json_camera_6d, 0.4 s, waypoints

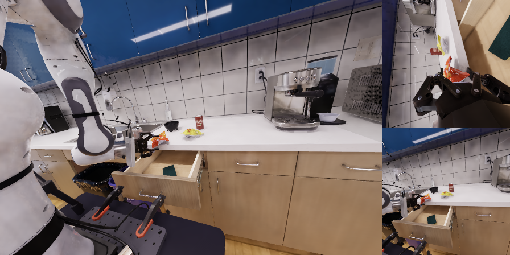R -197 87 659, 77 -9 63, -3 99 17, 73. Camera 464, -14 -94 -30
{"arm": {"position": [-0.197, 0.087, 0.659], "rotation": [0.639, 0.147, -0.755, -0.026, 0.985, 0.170], "gripper": 0.073}}

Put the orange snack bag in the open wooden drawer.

{"arm": {"position": [-0.197, 0.088, 0.659], "rotation": [0.638, 0.146, -0.756, -0.025, 0.985, 0.169], "gripper": 0.041}}
